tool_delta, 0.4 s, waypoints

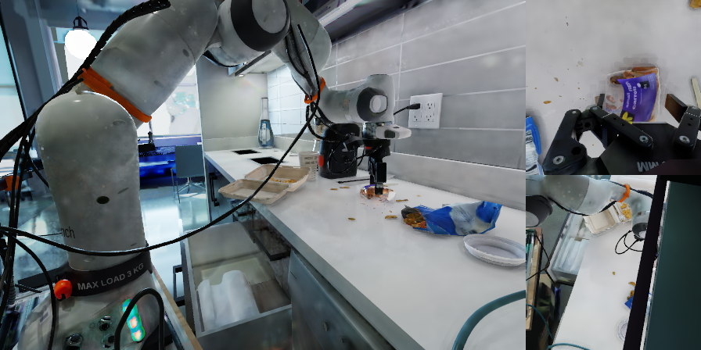R 354 247 797, 4 100 2, 22 -2 98, 84. Camera 269, -1 22 98, 100 4 0

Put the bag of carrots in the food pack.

R500501500500501500447
